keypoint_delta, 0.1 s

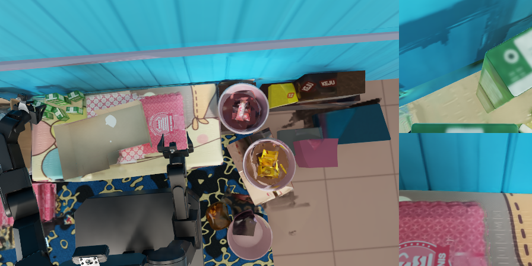R -109 1206 97, -8 34 94, 100 -3 9, 99. L -719 1249 237, 22 74 64, 94 0 -33, 47. Camera 1377, -1 100 9, 100 1 0

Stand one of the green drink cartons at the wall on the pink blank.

L500492499493499502506499498
